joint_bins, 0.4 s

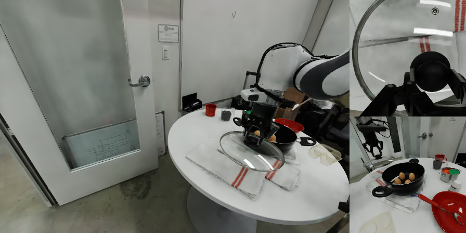R joints -19 32 35 -125 -32 150 -50, 525 183 173, 1 3 -100, -100 2 -1, 45. Camera 338 711 516, 72 -52 -46, -58 -81 1

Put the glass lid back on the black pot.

101 123 133 123 138 128 99 17
